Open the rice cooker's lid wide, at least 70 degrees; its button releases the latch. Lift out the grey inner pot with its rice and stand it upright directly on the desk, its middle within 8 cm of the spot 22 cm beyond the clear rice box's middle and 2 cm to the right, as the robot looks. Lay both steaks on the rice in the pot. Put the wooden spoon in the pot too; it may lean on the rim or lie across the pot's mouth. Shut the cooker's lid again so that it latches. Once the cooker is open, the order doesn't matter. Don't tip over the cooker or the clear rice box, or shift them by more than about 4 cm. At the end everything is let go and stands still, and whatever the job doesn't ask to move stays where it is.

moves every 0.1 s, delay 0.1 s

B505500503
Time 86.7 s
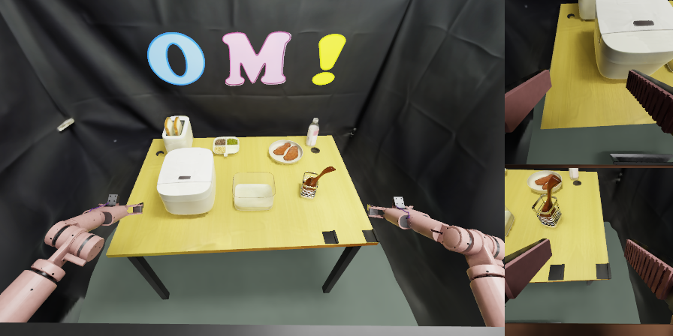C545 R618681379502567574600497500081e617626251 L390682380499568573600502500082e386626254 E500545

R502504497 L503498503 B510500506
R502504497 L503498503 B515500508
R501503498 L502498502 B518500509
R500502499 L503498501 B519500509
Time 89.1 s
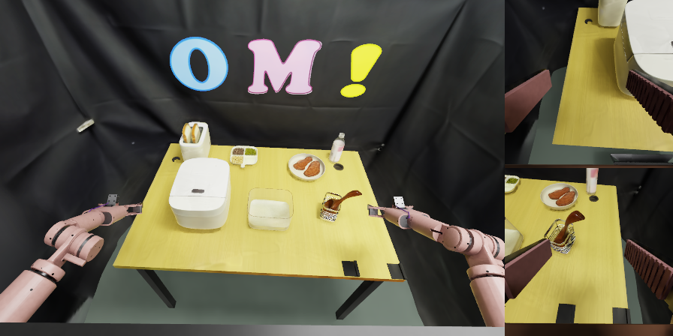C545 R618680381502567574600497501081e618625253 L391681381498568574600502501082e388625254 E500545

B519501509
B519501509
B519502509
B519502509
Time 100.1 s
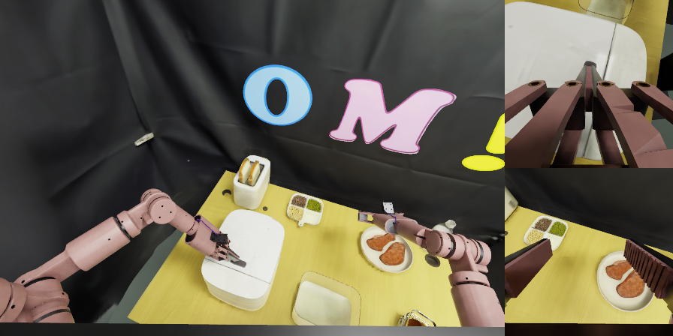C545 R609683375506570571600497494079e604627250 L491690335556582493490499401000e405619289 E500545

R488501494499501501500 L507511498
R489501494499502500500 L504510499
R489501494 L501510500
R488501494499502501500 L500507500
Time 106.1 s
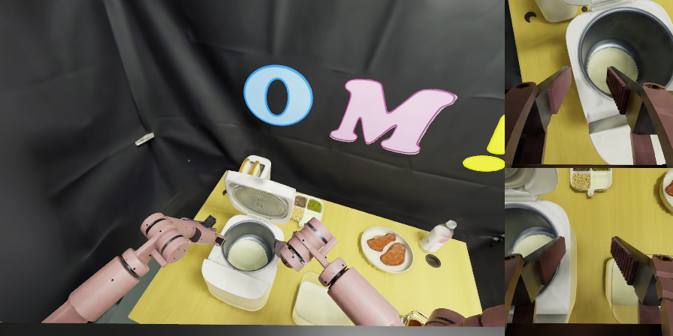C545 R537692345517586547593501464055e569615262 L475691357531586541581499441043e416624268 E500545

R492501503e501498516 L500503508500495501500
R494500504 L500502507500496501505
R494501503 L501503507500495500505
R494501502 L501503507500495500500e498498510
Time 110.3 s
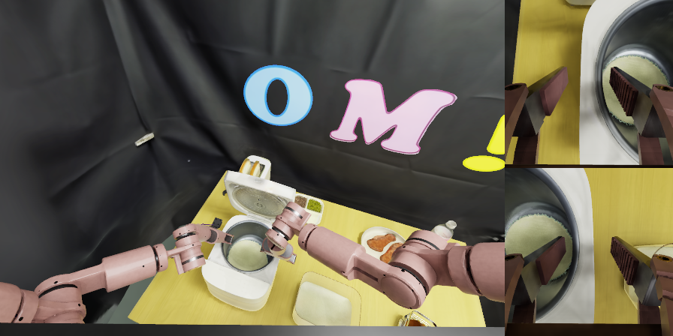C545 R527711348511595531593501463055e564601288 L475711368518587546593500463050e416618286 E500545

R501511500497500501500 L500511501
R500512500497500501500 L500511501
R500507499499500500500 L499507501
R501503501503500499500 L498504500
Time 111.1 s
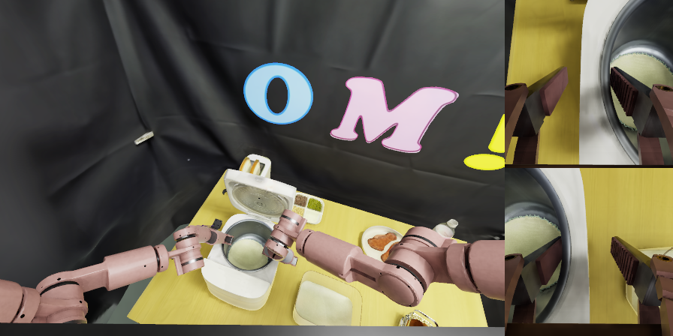C545 R527712346514591538593501464055e562600286 L473712366518587547594500465050e416616283 E500545

R502501497508499497495 L497501501500499500495e495499504
R499501497501499499495e491493498 L499501500500499500495e497499504
R500501500500500499493e493494500 L499501500500501501495
R501500502501500499493e495498497 L499501500500500500493
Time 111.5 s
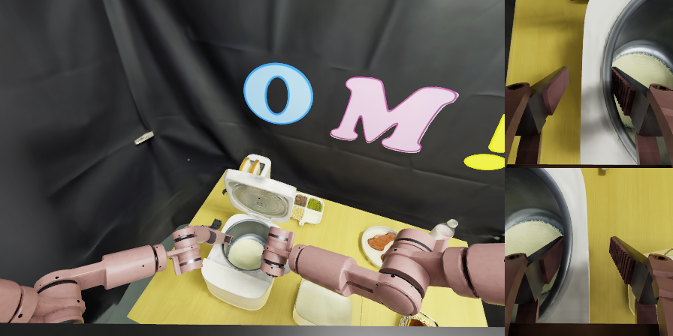C545 R527711345516587548594502465051e559599283 L473712366518587547594499465048e415616284 E500545

R500501499500500500493 L499501500500500500495
R500501499499500500493 L499501500500500500493
R501501500500500500493 L499501500500500500493
R501501500500500500493 L498501500500500501495
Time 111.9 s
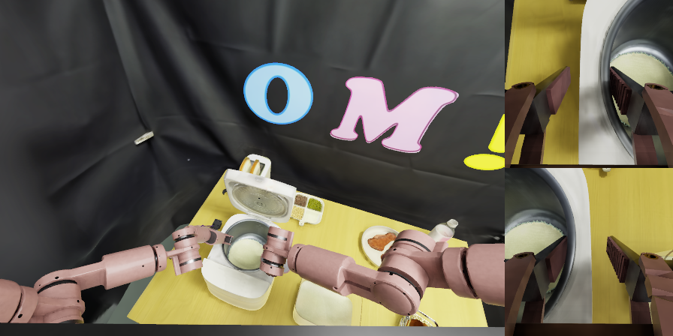C545 R526711346515586548594503465045e559598283 L474712366519587546593499464043e415616284 E500545

R501501499500500499493 L498501500500500501493
R502501499500500499493 L498501500500500500495
R501501499500500500493 L498501501500499500495
R501501500500500500493 L498501501500499501493
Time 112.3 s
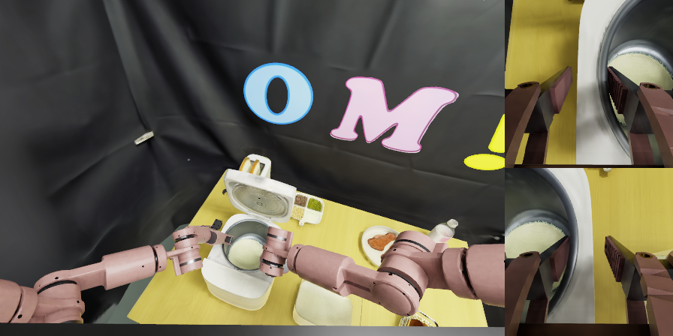C545 R526711346515586548594503465040e558598282 L474712366519587546593499464040e415617284 E500545

R502501500499500499493 L498501500500500501495
R502502499499500499493 L497501500500500500495
R502502499500500499495 L497502501500500500507
R502501499500500499493 L497502501
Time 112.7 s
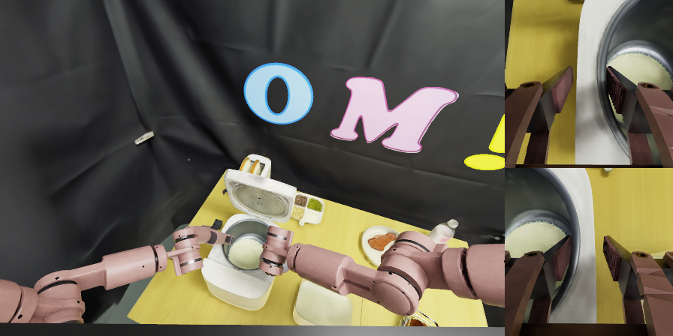C545 R525711346515586548594503465037e558598282 L475712366519586546594498465038e415617284 E500545

R502501499500500499507 L497501500
R502502499 L497501500
R502499499 L497498501
R502496499 L497496501
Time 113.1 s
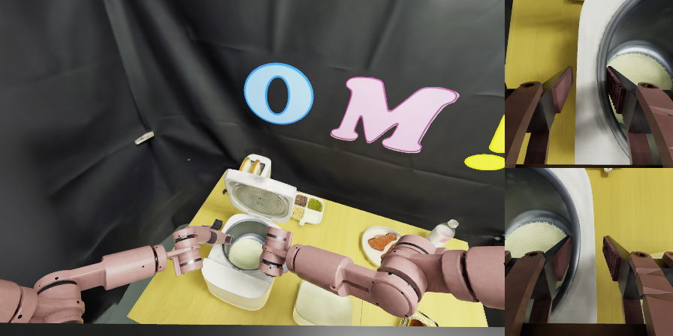C545 R526711346515586548594503465037e558598282 L475711366519586546594498465038e414616284 E500545

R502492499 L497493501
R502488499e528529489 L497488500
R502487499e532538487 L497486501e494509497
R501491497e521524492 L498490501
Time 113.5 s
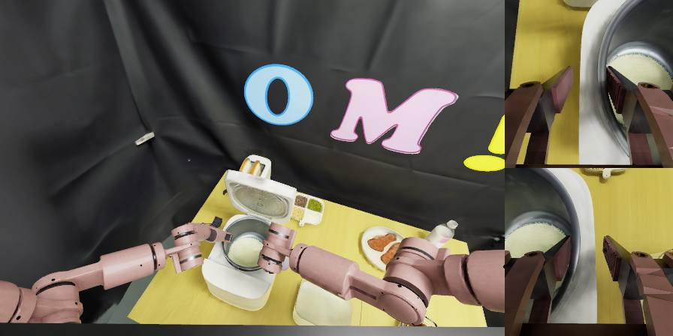C545 R527708348516586548593503463037e562603282 L476709369520586546593498463038e414618287 E500545

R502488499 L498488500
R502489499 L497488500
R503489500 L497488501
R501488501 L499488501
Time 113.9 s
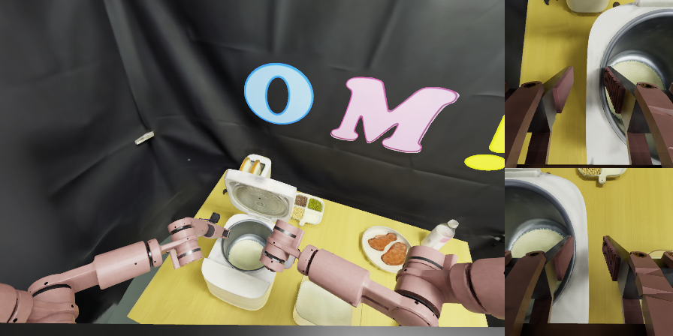C545 R529702347518586547593501463035e568608280 L474703370518587547593500464037e412619286 E500545

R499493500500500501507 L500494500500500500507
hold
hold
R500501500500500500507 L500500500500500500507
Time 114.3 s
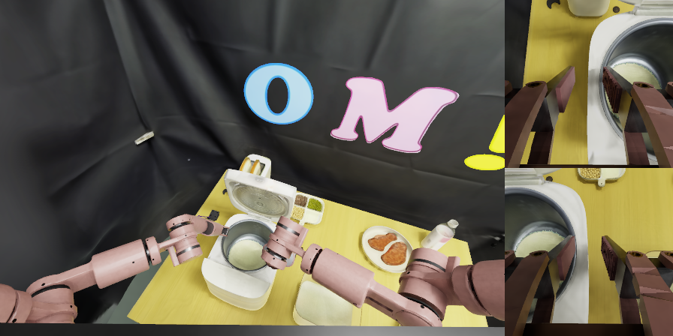C545 R529700347517586547593502463033e570610279 L474700370518587547593500464034e411619286 E500545

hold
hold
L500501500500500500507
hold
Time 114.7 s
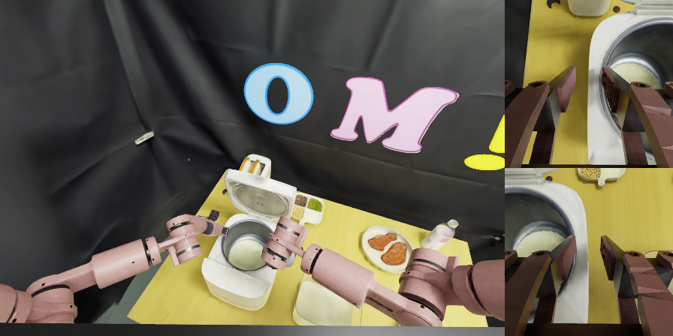C545 R529700347517586547593502463031e570610279 L474700370518587547593500464032e411619286 E500545

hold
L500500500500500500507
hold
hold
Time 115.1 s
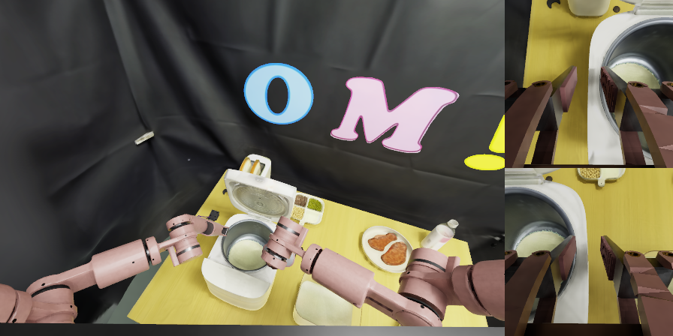C545 R529700347517586547593502463031e570610279 L474700370518587547593500464029e411619286 E500545

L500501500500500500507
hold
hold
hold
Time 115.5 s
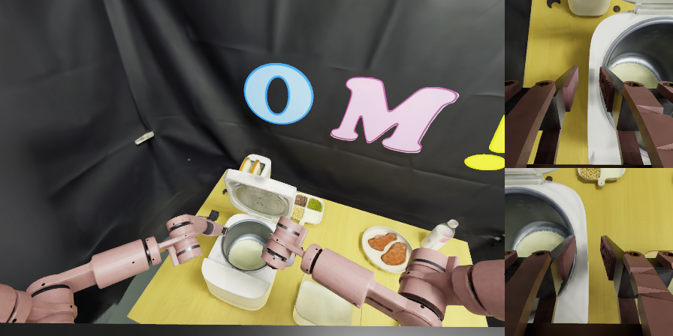C545 R529700347517586547593502463031e570610279 L474700370518587547593500464026e411619286 E500545

hold
R500500500500500500534 L500500500500500500540
R500501500500500500534 L500500500500500500540
R500501500500500500524 L500501500500500500528
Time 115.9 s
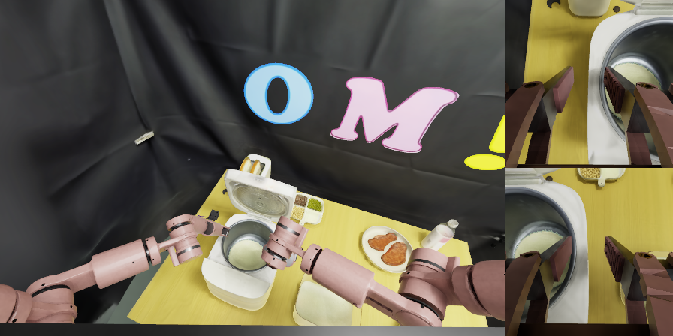C545 R529700347517586547593502463049e570610279 L474700370518587547593500464046e411619286 E500545

R500500500500500500506 L500501500500500500509
hold
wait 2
R499505501 L500505499
R497510502 L501510499
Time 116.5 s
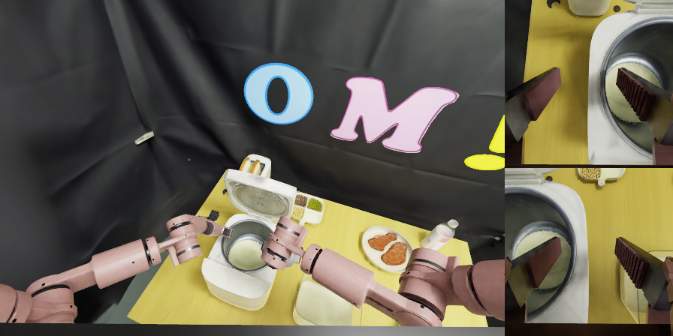C545 R529701347517586547593501463064e569609279 L473701370518587547593500464064e412619286 E500545

R498507501 L500507499
R499506500 L500507500
R499509501 L500509500
R499507500 L499507500
